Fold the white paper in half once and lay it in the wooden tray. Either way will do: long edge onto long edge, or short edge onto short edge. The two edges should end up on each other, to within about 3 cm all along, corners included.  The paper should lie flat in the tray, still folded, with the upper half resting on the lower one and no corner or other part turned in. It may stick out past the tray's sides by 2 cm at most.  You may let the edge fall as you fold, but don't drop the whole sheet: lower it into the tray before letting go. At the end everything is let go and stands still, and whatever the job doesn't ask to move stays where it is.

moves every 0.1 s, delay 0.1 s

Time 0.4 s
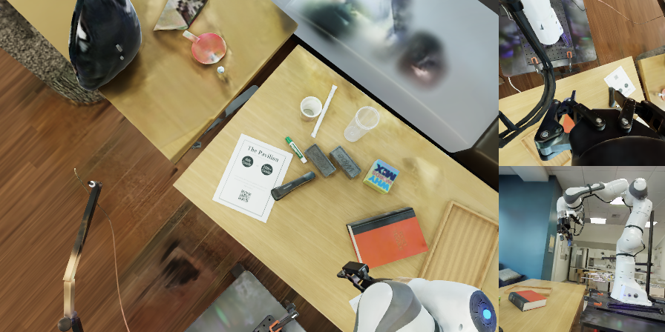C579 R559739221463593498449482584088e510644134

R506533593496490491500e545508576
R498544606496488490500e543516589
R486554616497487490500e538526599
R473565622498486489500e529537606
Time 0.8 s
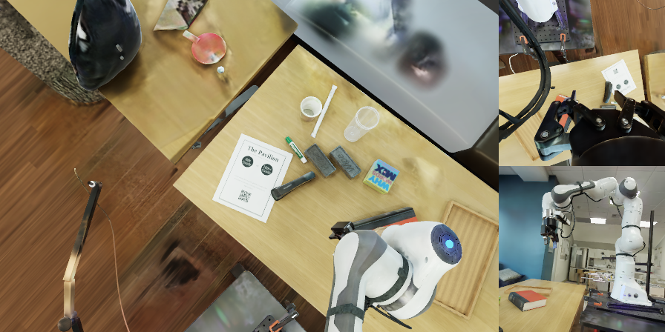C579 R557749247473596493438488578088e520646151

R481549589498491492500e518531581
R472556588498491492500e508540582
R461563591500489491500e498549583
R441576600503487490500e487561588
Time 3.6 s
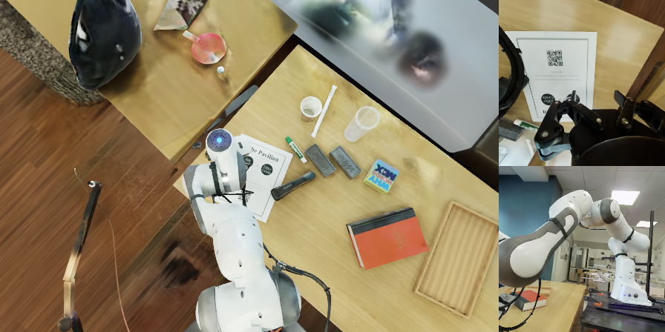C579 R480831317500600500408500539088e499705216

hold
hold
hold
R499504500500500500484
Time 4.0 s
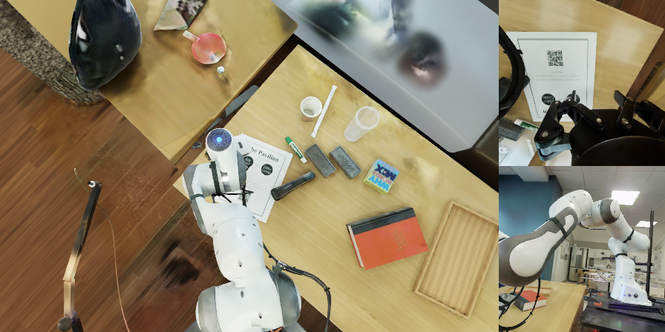C579 R480831317500600500408500539088e499705216

R498509500500500500484
R498513501500500500470
R497516503500500500481
R497517504500500500467
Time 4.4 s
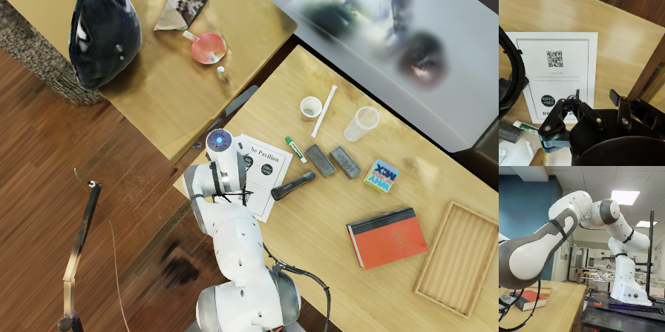C579 R480833316500600499408501539068e499707216

R497516505501500500475
R497512505501500500485
R496510505501500500495
R496509505
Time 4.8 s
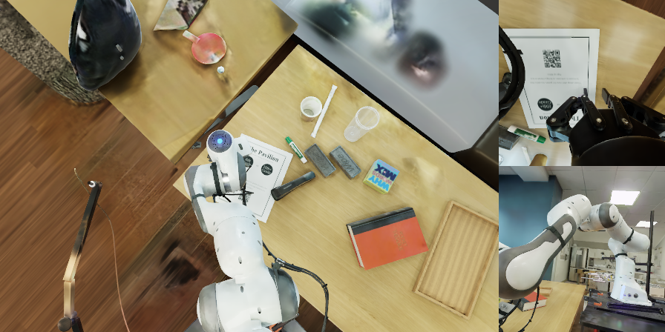C579 R480837317500600499408501539039e499710217

R497509504
R497509503
R497508503
R497507503
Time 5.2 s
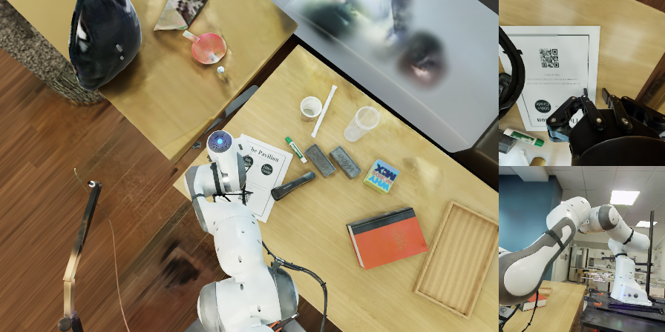C579 R479840317500600499408501540039e499713217

R497506503
R497506503
R497504503
R497503503
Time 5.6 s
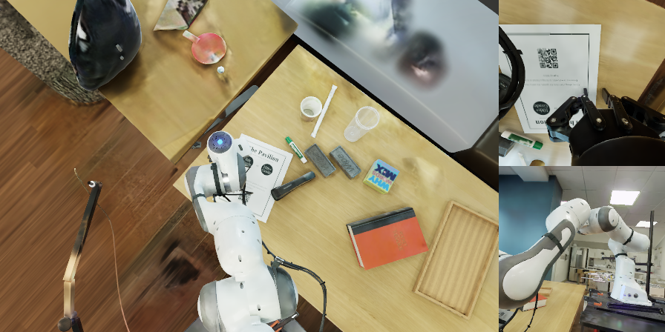C579 R479841317501600499408501540039e499714217

R497502503
R497501503
R498501503
R499501502
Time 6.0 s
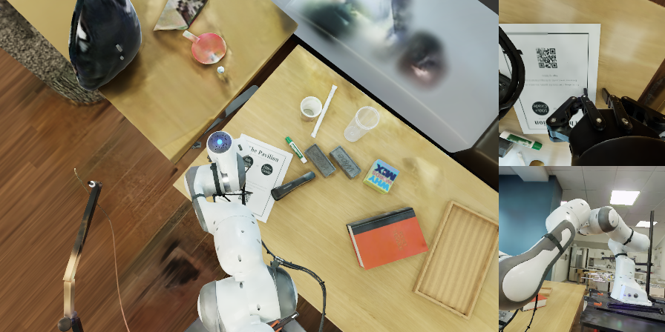C579 R479842317500600499408501539039e499715217

R500501502
R500501502
hold
hold
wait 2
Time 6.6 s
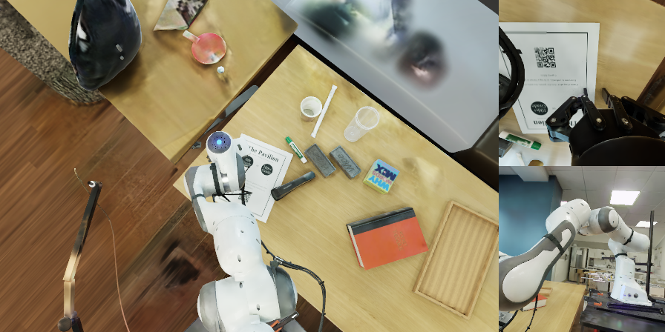C579 R479842318500600500408501539039e499715217

R501501500500500500461
R501501500500500500461
R501501499500500500463
R499502498500500500474
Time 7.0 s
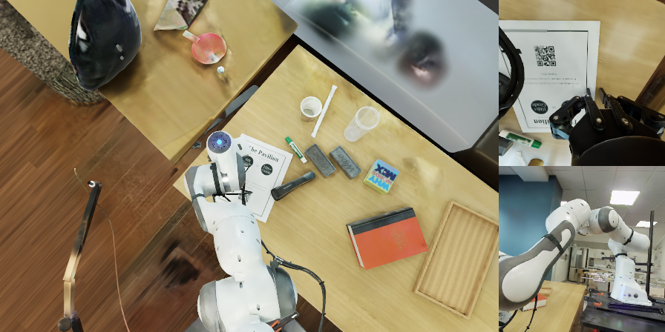C579 R479842318501600500408500539021e499715217

R499502497499500500484
R499502497499500500491
R499502497499500500491
R499502497499500500491
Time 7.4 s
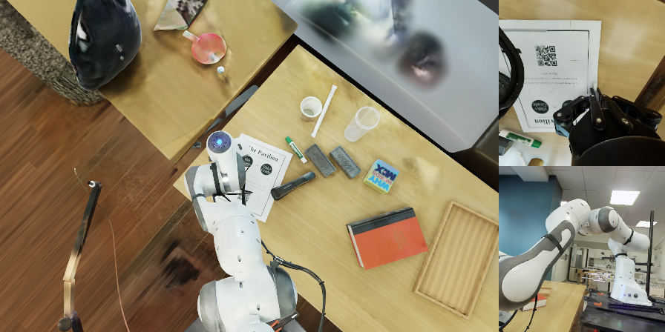C579 R479842318501600500408500539009e499715217

R499502497
R499502497
R499502497
R499502497
R499502497
R499502497
R499502497
R499502497
R499502497
R499502497
R499502497
R499502497
R499502497
R499502497
R499502497
R499502497
R499502497
R494497494
R488493490
R479490483
R472488476
R468485469
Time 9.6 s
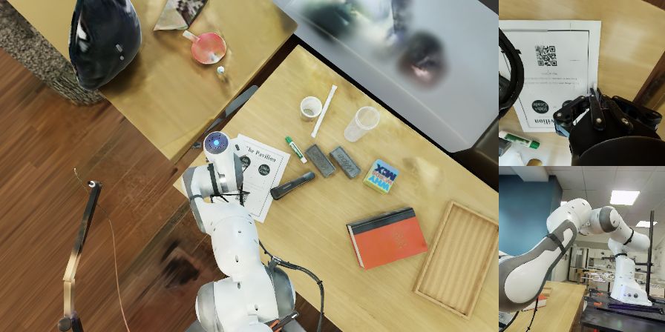C579 R476841317501600500408500539009e497714217

R467482465
R481461468
R495440473
R515421479
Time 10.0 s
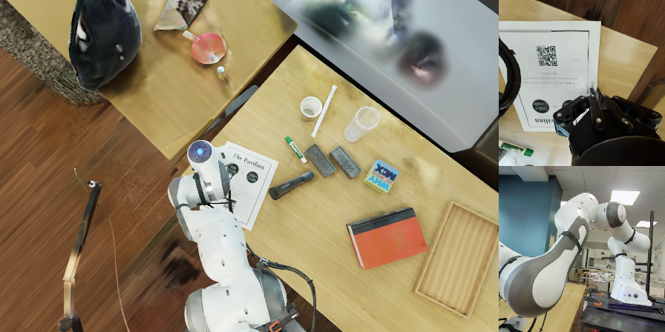C579 R465840310501600499408501539009e493708215

R520430484
R528427480
R536428474
R542424470
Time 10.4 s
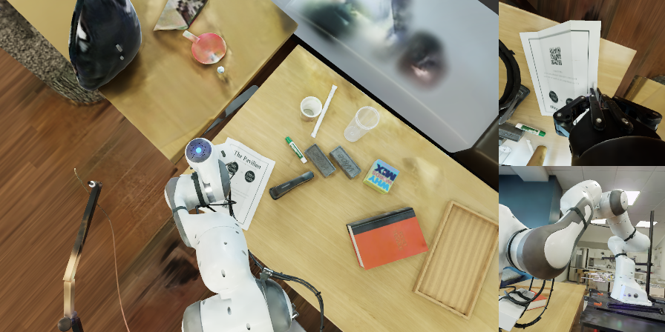C579 R468823309501600502408500540009e494694211

R535439472
R537436470498498501491
R538434468498498501491
R542428466497498501491
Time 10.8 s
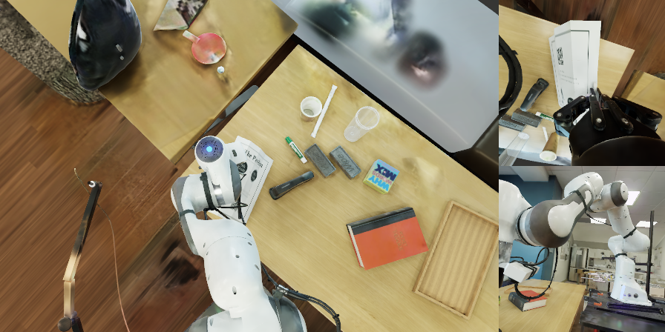C579 R477808306501600502409500542009e499681205

R533441470497497501491
R534438469498497501491
R535436467498497501491
R540430465498498501491
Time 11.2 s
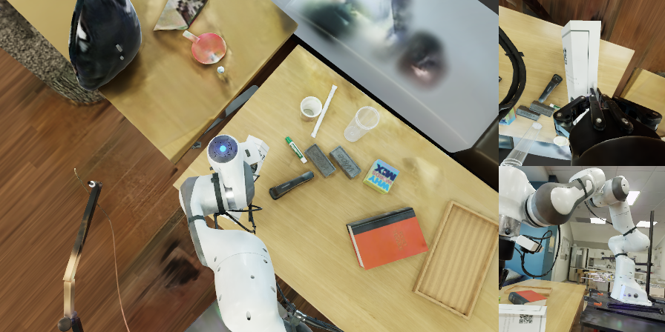C579 R487792302501600502409501541009e504670197

R532443470498498501491
R538445468498498502491
R543447465498498502491
R548456465498498502491
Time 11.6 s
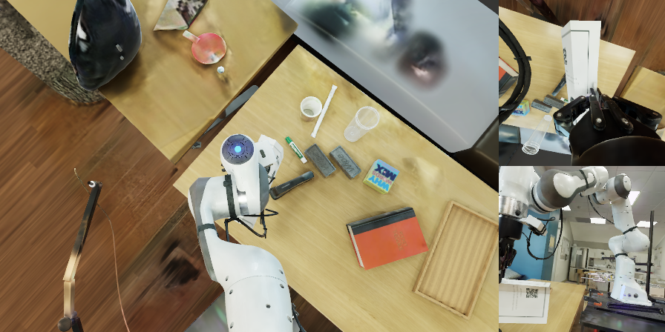C579 R497778298502600502409501541009e508662189

R550462465498498502491
R548469466498498503491
R533477470498498503491
R532483472499498503491
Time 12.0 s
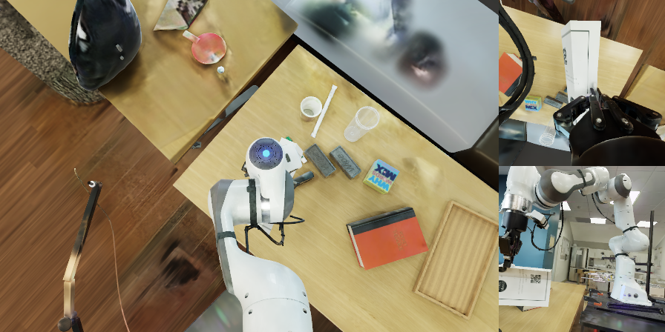C579 R512769293503600501409502542009e512657182

R534487472499498503491
R540488471499498503491
R533488475499498503491
R535488476500498503491
